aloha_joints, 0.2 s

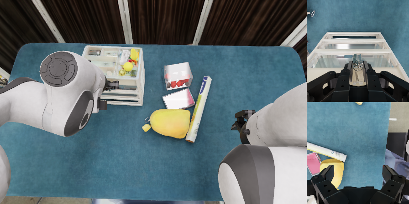R joints 1 -41 -1 -154 -1 113 45, 327 -253 317, 0 0 -100, -100 0 0, 85. L joints -11 1 0 -140 7 159 120, 547 136 211, 33 -2 -94, 5 100 0, 18. Camera 247 -34 858, 35 0 -94, 0 -100 0
[-0.196, 0.014, -0.008, -2.442, 0.128, 2.781, 2.092, 0.21, 0.010, -0.714, -0.018, -2.688, -0.017, 1.967, 0.786, 1.00]

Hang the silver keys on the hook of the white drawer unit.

[-0.196, 0.019, -0.007, -2.438, 0.145, 2.780, 2.079, 0.49, 0.010, -0.714, -0.018, -2.688, -0.017, 1.967, 0.786, 1.00]
